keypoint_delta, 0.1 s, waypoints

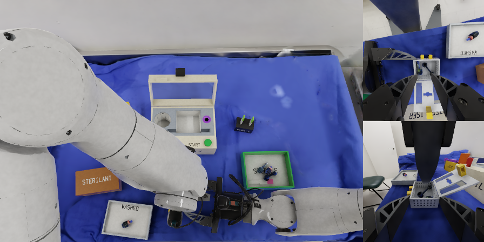R 22 803 74, -95 27 15, 16 0 99, 60. L -8 753 81, -1 100 0, -99 -1 16, 41. Camera 825, 0 93 37, 100 0 0

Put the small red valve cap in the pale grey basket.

R501500500506501541493501460 L490505493492499495497500476
